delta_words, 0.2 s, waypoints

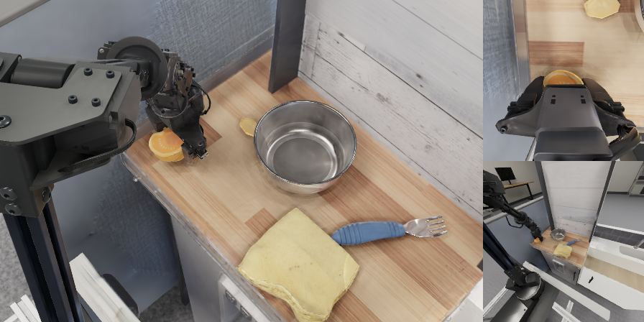R -77 594 416, 1 99 15, 68 10 -73, 43. Camera 620, 0 84 54, 100 0 0

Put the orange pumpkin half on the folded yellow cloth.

R right 4 up 18 near 6 tipnear 1 close 43
